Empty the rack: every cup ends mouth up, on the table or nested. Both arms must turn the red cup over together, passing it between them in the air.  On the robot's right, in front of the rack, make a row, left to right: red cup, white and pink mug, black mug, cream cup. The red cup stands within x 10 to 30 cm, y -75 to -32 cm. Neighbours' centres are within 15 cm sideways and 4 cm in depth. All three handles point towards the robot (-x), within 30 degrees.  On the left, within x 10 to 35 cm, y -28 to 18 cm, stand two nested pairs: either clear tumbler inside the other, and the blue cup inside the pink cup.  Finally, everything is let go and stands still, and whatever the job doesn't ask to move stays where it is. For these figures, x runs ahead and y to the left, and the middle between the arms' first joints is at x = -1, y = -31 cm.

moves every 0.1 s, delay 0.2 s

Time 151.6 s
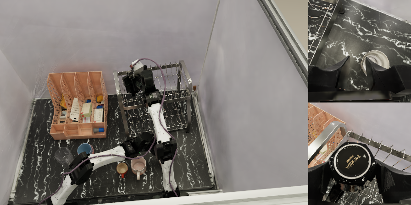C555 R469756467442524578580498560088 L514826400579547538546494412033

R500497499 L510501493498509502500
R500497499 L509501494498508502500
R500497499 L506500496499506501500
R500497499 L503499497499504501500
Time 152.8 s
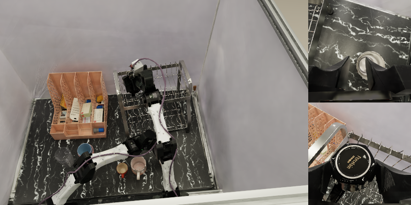C555 R469755467442523578580498560088 L518826398582551527536493407033

hold
hold
hold
hold
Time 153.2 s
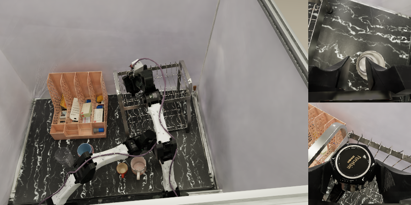C555 R469755467442523578580498560088 L517827398581551527536493407033

hold
hold
R500502501
R500502501
R500503501
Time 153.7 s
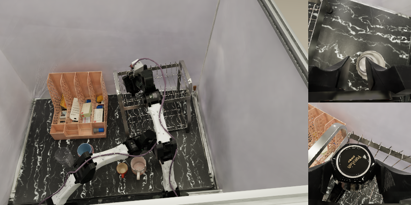C555 R469755466442522578580498560088 L517827398581551527536493407033

R500502501 L500504500
R500502501 L500509500
R500502501 L500516500
R500502501 L500522500
R500502501 L499524500
R500502501 L498528499
R500502501 L498526499
R500502501 L498523499
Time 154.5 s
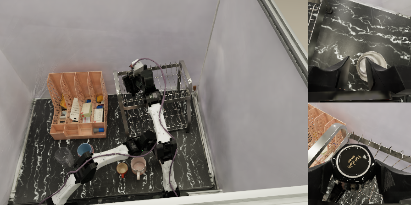C555 R469755466442522578580498560088 L518829398582550527535493407033

R500502501 L498520499
R500502501 L498519499
R500502501 L498520499
R500502501 L498521499
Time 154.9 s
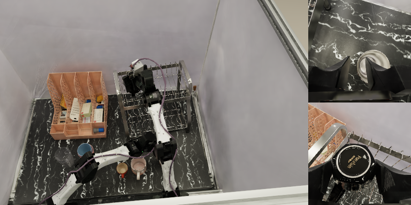C555 R469755466442522578580498560088 L518833398582550527535493407033

R500502501 L498520499
R500502501 L497518498
L497515498
L497512498
